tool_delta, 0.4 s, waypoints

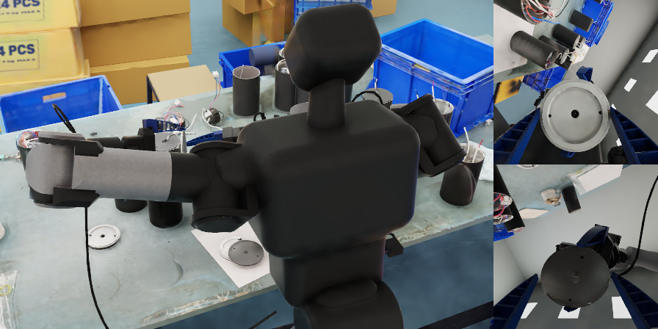R -139 841 1193, -98 15 -8, 3 -32 -95, 102. L -153 841 1186, 87 21 44, -5 -86 51, 93. Camera 1163, 0 60 80, 100 0 0

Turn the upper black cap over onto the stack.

R484508460500500500501 L507523461500500500490
